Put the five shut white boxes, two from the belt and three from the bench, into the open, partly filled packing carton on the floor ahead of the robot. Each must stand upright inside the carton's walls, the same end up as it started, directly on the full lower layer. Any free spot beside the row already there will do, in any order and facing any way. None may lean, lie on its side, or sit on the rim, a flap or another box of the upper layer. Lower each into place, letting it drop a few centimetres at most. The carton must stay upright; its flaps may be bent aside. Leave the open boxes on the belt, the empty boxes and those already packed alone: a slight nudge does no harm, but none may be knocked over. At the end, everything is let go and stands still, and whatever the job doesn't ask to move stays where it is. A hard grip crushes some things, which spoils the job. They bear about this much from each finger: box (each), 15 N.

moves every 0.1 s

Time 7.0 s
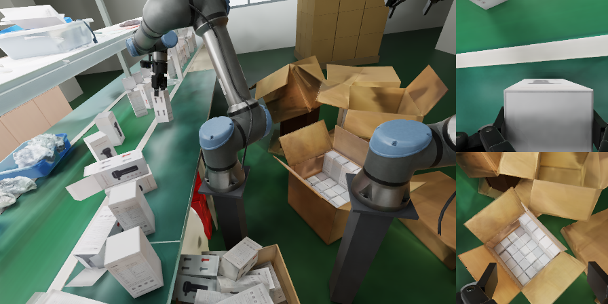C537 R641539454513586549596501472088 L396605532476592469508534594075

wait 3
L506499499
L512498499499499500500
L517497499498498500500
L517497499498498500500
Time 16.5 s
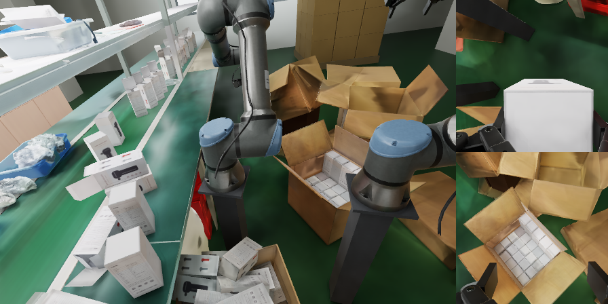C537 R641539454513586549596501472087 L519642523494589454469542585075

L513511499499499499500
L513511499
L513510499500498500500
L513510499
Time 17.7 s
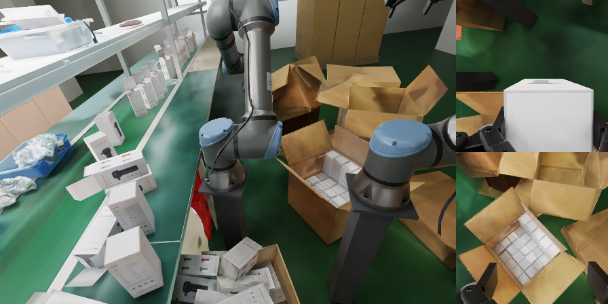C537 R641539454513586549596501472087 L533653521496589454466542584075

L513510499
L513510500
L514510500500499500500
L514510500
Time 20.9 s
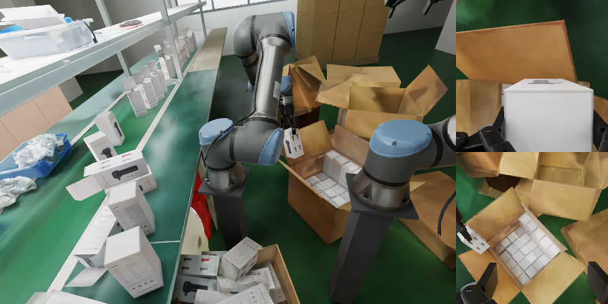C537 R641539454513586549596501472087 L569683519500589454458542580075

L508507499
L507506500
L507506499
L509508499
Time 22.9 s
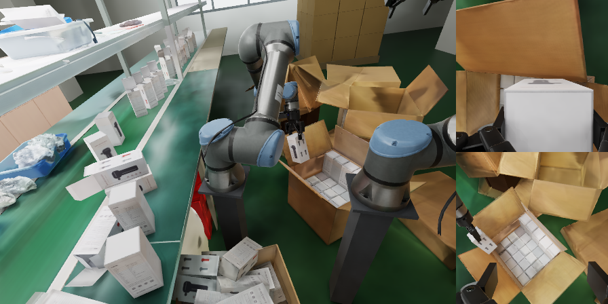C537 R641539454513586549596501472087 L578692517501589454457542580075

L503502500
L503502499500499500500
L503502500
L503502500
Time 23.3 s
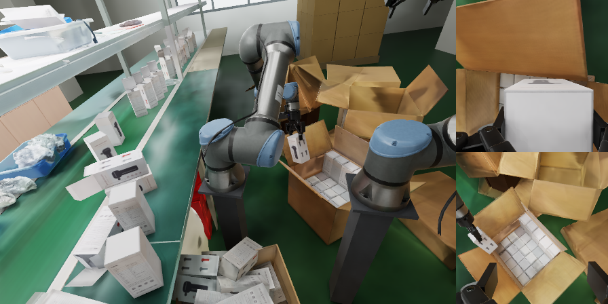C537 R641539454513586549596501472087 L578693517501589454456542580075

L502502500
L502502500
L502501500
hold
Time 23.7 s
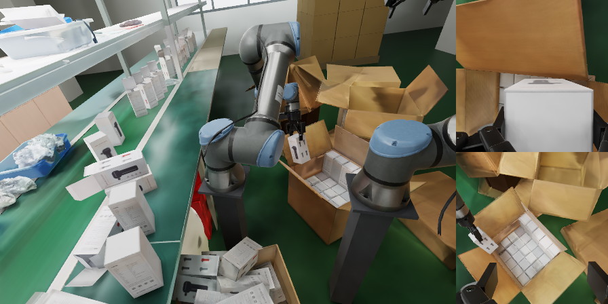C537 R641539454513586549596501472087 L579693517501589454456542580075

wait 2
L504505499
L507510497
L509513496
L509513497
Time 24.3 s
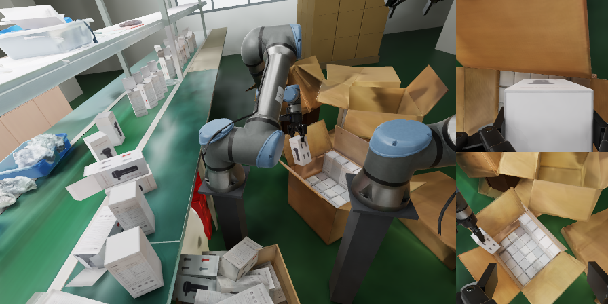C537 R641539454513586549596501472087 L581697516501589454456542580075

L509513497
L509514497
L509513496501499500500
L509513497
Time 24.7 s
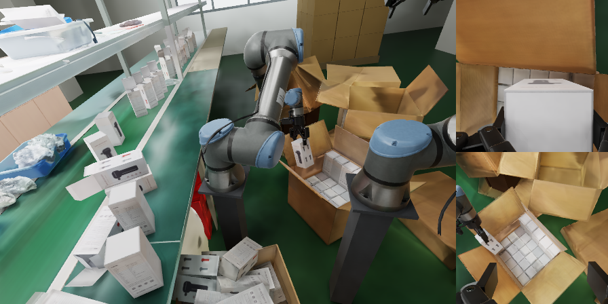C537 R641539454513586549596501472087 L585701515501589455456541580075

L508513496
L506514496500501501500
L506514496
L506515496501501501500
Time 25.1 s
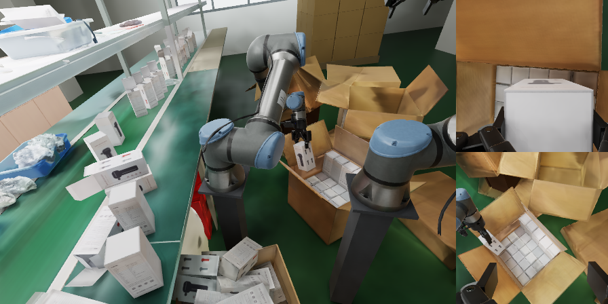C537 R641539454513586549596501472087 L587707513500589455456540580075

L506515496
L506515496501500501500
L505514496
L505514495501500501500
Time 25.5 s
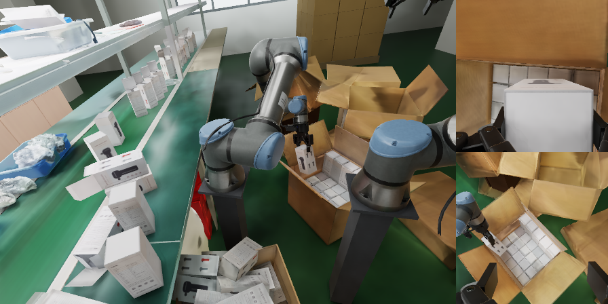C537 R641539454513586549596501472087 L589712512500590456455539580075

L505514496501501500500
L504515496
L503516496501501501500
L503516495
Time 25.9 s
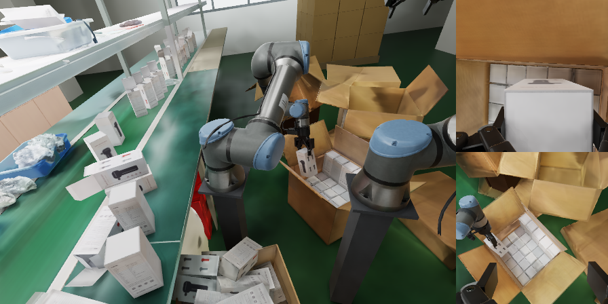C537 R641539454513586549596501472087 L591717510499590457456538581075

L504515495502501501500
L504515496
L503515496
L503516495
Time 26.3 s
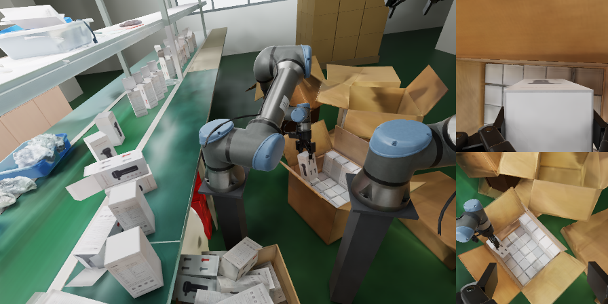C537 R641539454513586549596501472087 L592723509498591458456537582075

L502515496501501501500
L502515496
L501515496
L502516496501501500500
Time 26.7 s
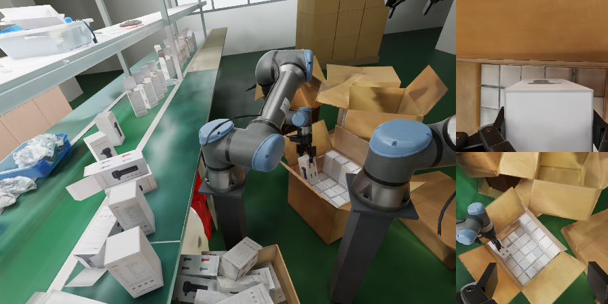C537 R641539454513586549596501472087 L593729507497591459457536583075

L502516496
L501516496501502500500
L501516496
L501516496
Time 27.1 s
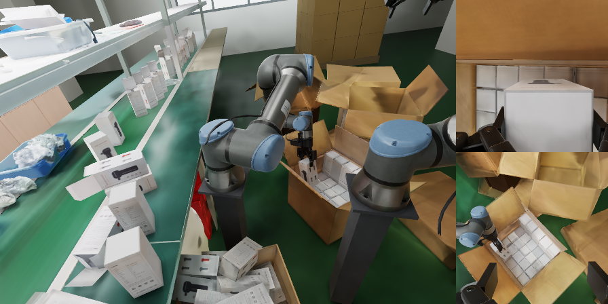C537 R641539454513586549596501472087 L593734506496592460458535584075

L501516497501501501500
L500515497
L500516497
L500516497500501500500
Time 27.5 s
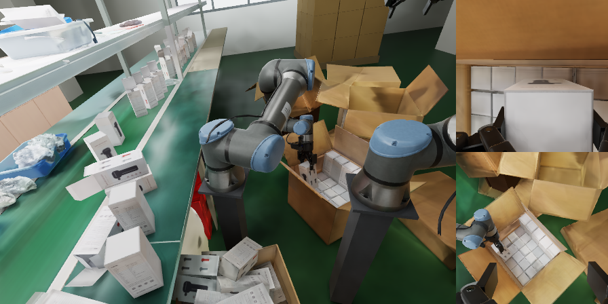C537 R641539454513586549596501472087 L593740505495592461459534585075

L500516497
L500516497500502500500
L499516497
L500516497
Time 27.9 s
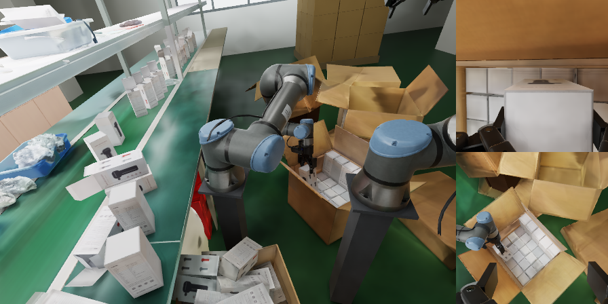C537 R641539454513586549596501472087 L593746503495592461460534585075

L500513496504501502500
L502510495508501504500
L502509494512501506500
L502508495513500506500
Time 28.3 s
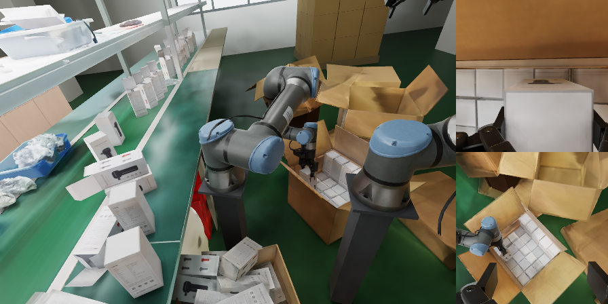C537 R641539454513586549596501472087 L594750502490595471460523589075

L502509495513500506500
L502509494512500506500
L502508496509500505500
L500506496507500503500
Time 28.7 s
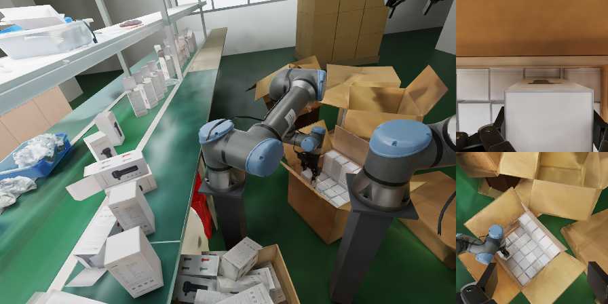C537 R641539454513586549596501472087 L595753500484597485459507591075

L499504498503500501500
L499502499
L500501500500500501512
L500501500500500501512
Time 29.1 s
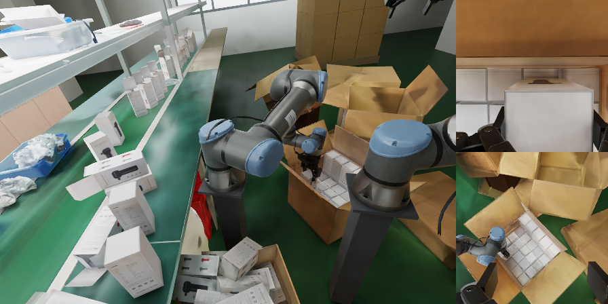C537 R641539454513586549596501472087 L595754500483598487459505591080

L499500500500500500512
hold
hold
L502499501
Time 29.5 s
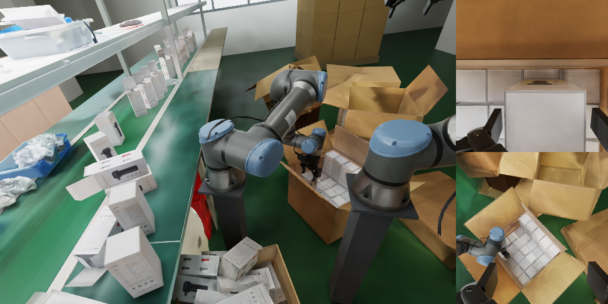C537 R641539454513586549596501472087 L595754500483598487459505591087

hold
hold
hold
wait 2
L499494500
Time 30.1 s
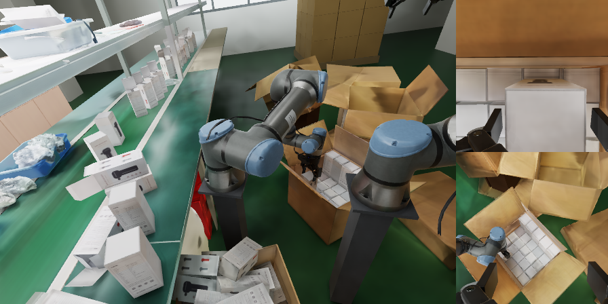C537 R641539454513586549596501472087 L595754500483598487459505591087

L500488500
L500486501
L500486501
L500486500
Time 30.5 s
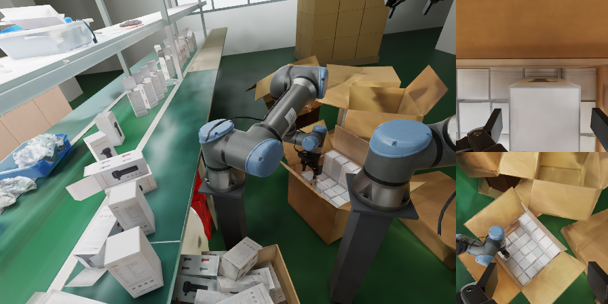C537 R641539454513586549596501472087 L595749500483598487459505591087

L500487500
L500487500
L500486500
L500487500
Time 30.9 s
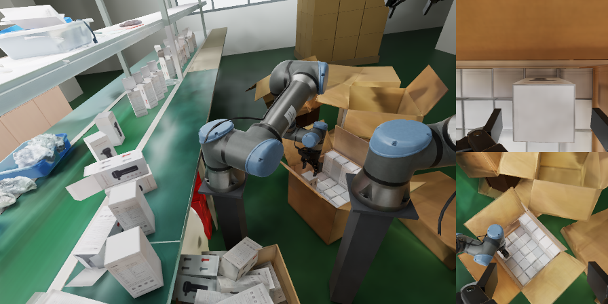C537 R641539454513586549596501472087 L595744500483598487459505591087

L500493500
hold
hold
hold
L496494505500501501500
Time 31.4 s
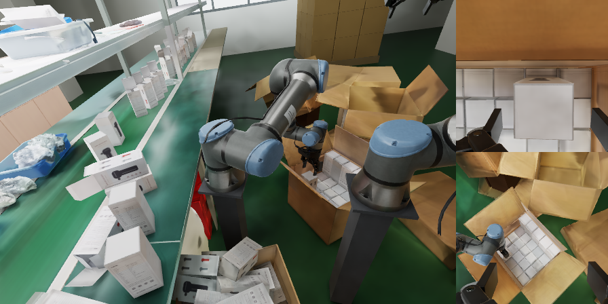C537 R641539454513586549596501472087 L595742500483598487459505591087

L485476519500504503500
L467450539499507506500
L447424554497510509500
L428404560495513511500
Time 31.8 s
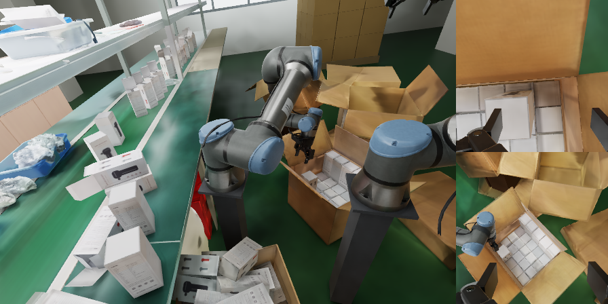C537 R641539454513586549596501472087 L581722514473595487467504594087

L412388558493516512500
L440425536496510507500
L433421529494510507500
L419409523491512509500
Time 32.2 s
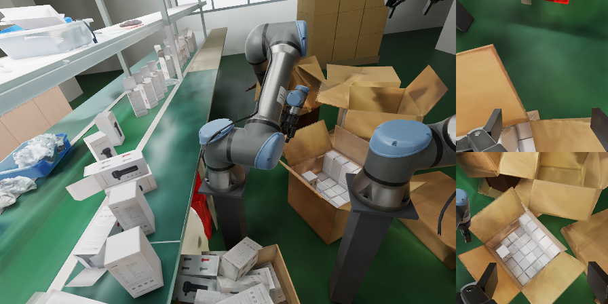C537 R641539454513586549596501472087 L555690529460591484481509598087

L430420520492511508500
L433425511492510507500
L428423503490510507500
L411404500487511508500
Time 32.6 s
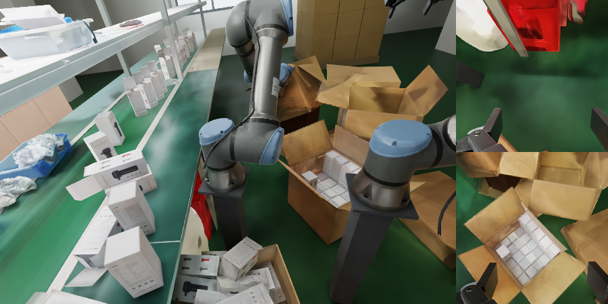C537 R641539454513586549596501472087 L526658534449584480494520598087

L433427494489509506500
L459456494493505503500
L482481497497503501500
L496496500
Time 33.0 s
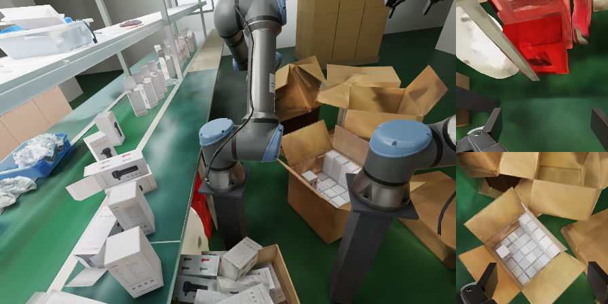C537 R641539454513586549596501472087 L512642532444580477499528596087

hold
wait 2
L496500503
L485500509501499499500
L467500519503499497500
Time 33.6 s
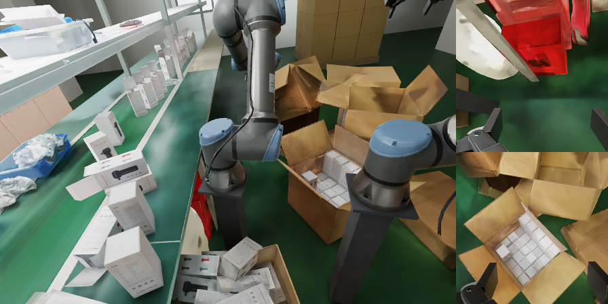C537 R641539454513586549596501472087 L509642534445580477499527596087

L448499528505499495500
L429496533506500495500
L412493534507500495500
L394489532509500497500
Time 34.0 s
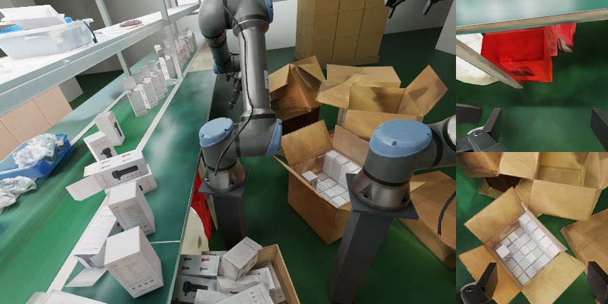C537 R641539454513586549596501472087 L482641546450585484501519598087

L380484526510499498500
L367479516511499501500
L358474502510499504500
L352470486510500507500
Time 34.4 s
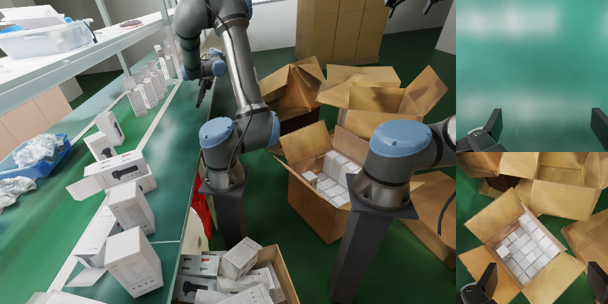C537 R641539454513586549596501472087 L432633552449586495499505600087

L351465470508499510500
L356461455507498512500
L365459441504497514500
L377459430502497514500
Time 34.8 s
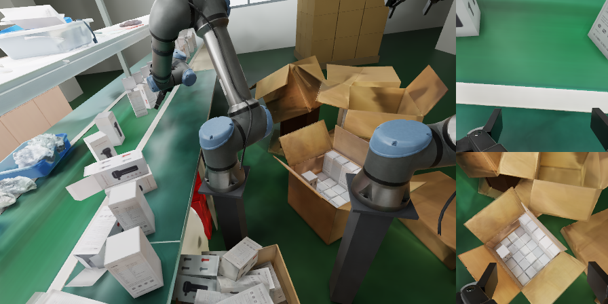C537 R641539454513586549596501472087 L380618535436577500497497600087

L392460423499497514500
L409461422498496514500
L427465427497496513500
L444471436497496511500
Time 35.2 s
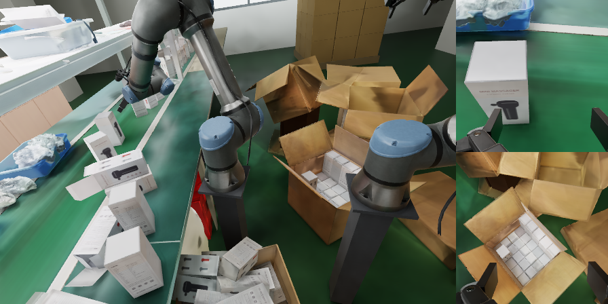C537 R641539454513586549596501472087 L347604508424564495493498600087

L461479450497497507500
L478487468498498504500
L491495487
L498499497
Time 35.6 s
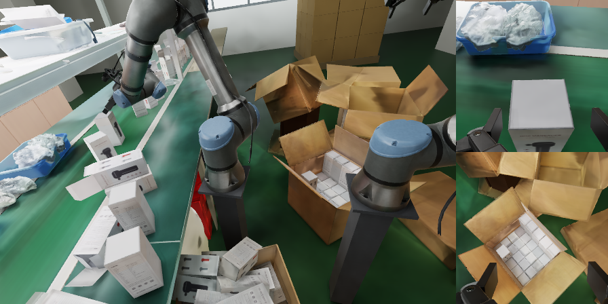C537 R641539454513586549596501472087 L339600497421560492490500600087

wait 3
L498504498500499499500
L496508495
L494511495500498498500
L493511497501499498500
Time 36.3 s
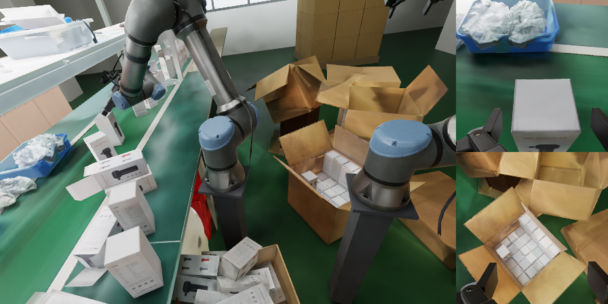C537 R641539454513586549596501472087 L337602496421561491489500599087

L493510499
L492510499500500498500
L492510499500500497500
L492511499500500497500
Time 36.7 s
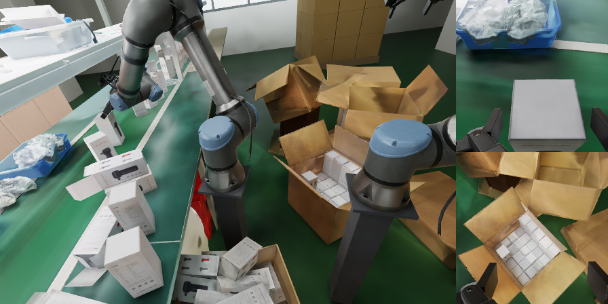C537 R641539454513586549596501472087 L334605495423564491489500599087

L492511499
L492511499500500498500
L495507500
L496506500
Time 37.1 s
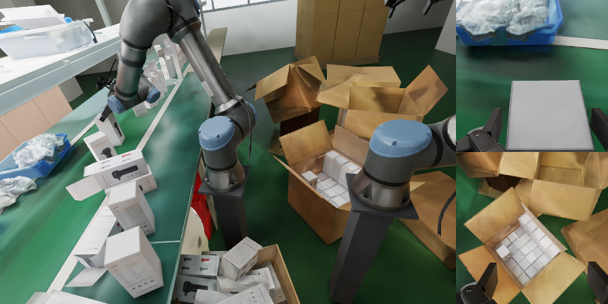C537 R641539454513586549596501472087 L332608495425565491489500599087

L496506500
L496506500
L497504499
L499502500500500500487
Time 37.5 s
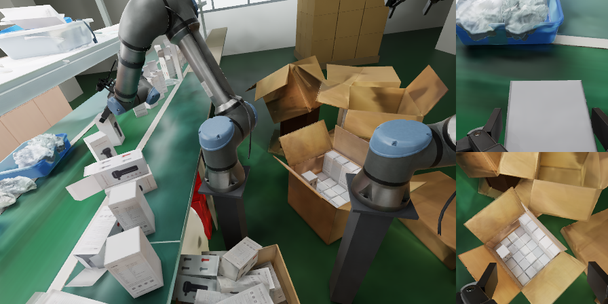C537 R641539454513586549596501472087 L331610495425565491489500599087

L499501500500500500487
L500501501500500500487
hold
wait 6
L500500500503500500500
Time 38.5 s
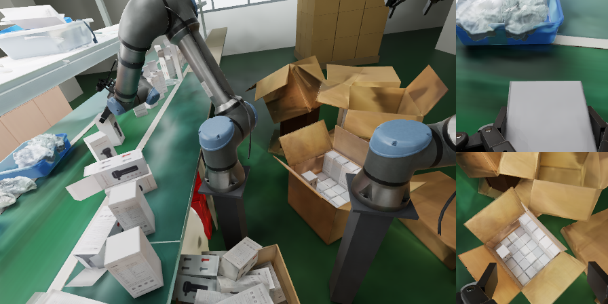C537 R641539454513586549596501472087 L331610495425565491489500599075

L500500500505500500500
L500499500508500501500
L500496500509500501500
L500495500510500501500
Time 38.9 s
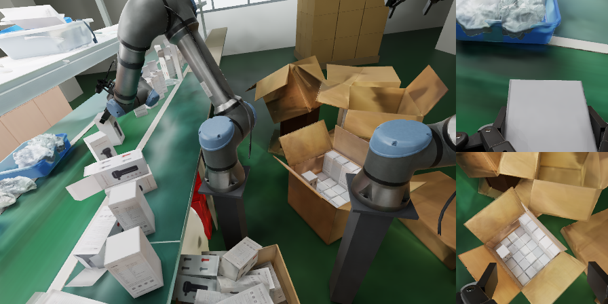C537 R641539454513586549596501472087 L331610495424565498489490599075

L500494500510500501500
L500494500510500502500
L500493500510500502500
L499492499509500502500
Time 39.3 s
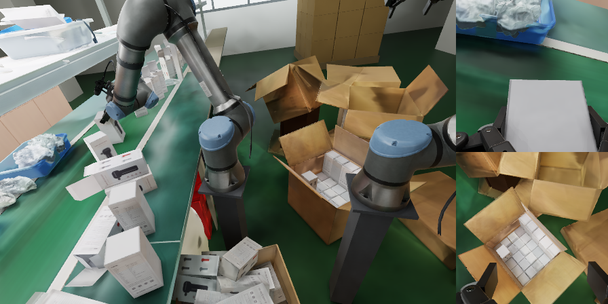C537 R641539454513586549596501472087 L331609496424564506489478597075

L499492499508500502500
L499491499506500501500
L500491500506500501500
L499489499505500501500
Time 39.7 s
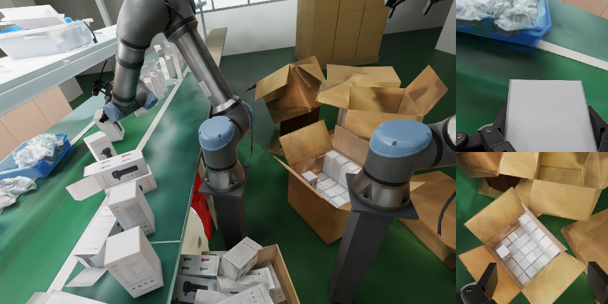C537 R641539454513586549596501472087 L331607496423563512489470595075

L499490499504500501500
L499488499503500501500
L500488499
L500491499
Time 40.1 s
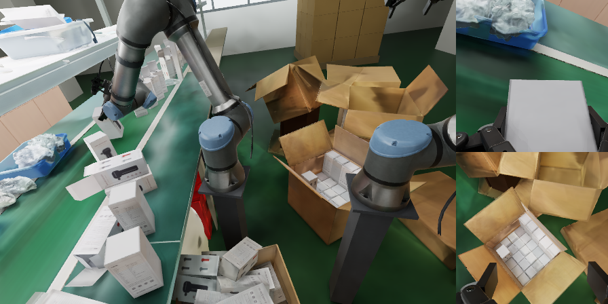C537 R641539454513586549596501472087 L331604496423562514490466594075

L500494499
L499497499
L499497499
L499497499
L499497500
L499497500
L500498500
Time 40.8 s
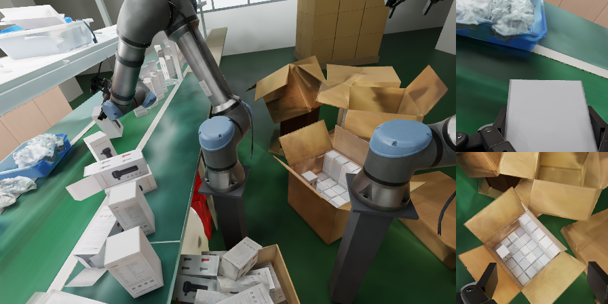C537 R641539454513586549596501472087 L331603496423562514490466594075

hold
hold
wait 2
L506500501501500500500
L512499501
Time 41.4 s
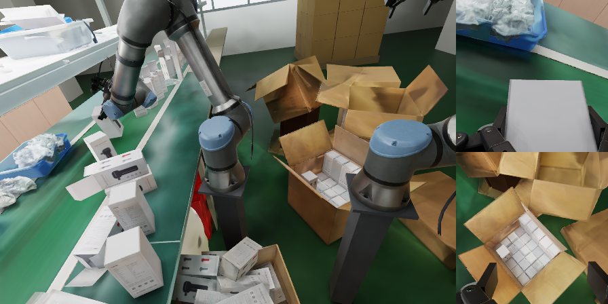C537 R641539454513586549596501472087 L332603496423562514490466593075

L516499502502501500500
L516498502
L516499503
L517499503501501500500
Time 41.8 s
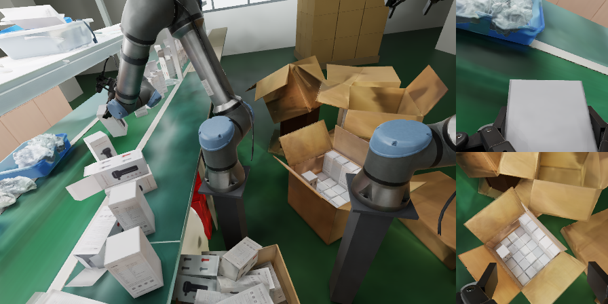C537 R641539454513586549596501472087 L338602496423561516491464593075

L516499502502501501500
L516499502
L516499503502501500500
L516499502
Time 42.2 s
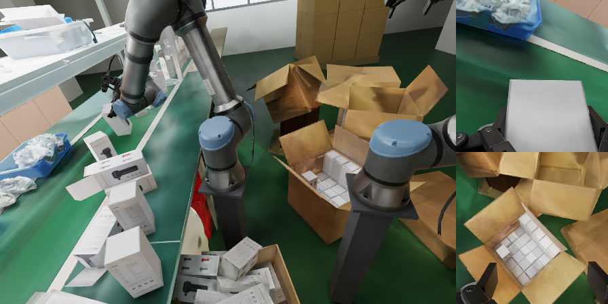C537 R641539454513586549596501472087 L344602497423561518492462592075

L516499502502502500500
L516499502
L517499503
L517498503501501500500
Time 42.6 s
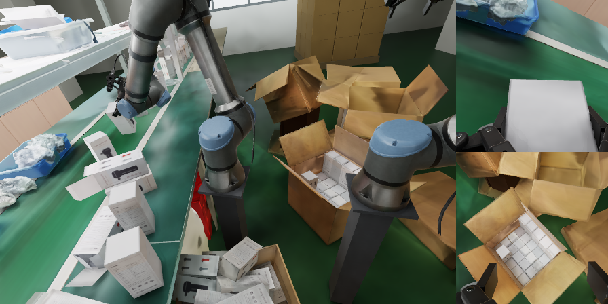C537 R641539454513586549596501472087 L350601498423560520494461592075

L516499502
L516499502502501500500
L516499503
L516499502501502500500
